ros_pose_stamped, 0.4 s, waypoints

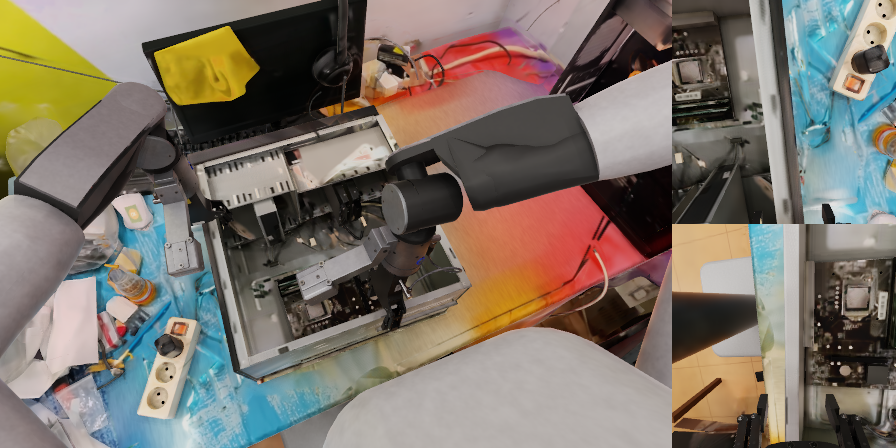R 242 -64 204, -17 15 -97, 98 -9 -18, 54. L 499 166 198, -1 0 -100, 13 99 0, 59. Camera 119 68 832, 42 -18 -89, -39 -92 0
right_pose: {position: {x: 0.2417, y: -0.0639, z: 0.2038}, orientation: {x: -0.737, y: -0.666, z: 0.013, w: 0.111}}
right_gripper: {position: 0.0540}
left_pose: {position: {x: 0.4995, y: 0.1662, z: 0.1975}, orientation: {x: -0.063, y: -0.998, z: -0.002, w: 0.007}}
left_gripper: {position: 0.0594}

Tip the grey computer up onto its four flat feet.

right_pose: {position: {x: 0.3158, y: -0.0031, z: 0.2118}, orientation: {x: -0.609, y: -0.790, z: -0.063, w: -0.033}}
right_gripper: {position: 0.0545}
left_pose: {position: {x: 0.4690, y: 0.2456, z: 0.2248}, orientation: {x: 0.051, y: -0.999, z: -0.003, w: 0.006}}
left_gripper: {position: 0.0603}
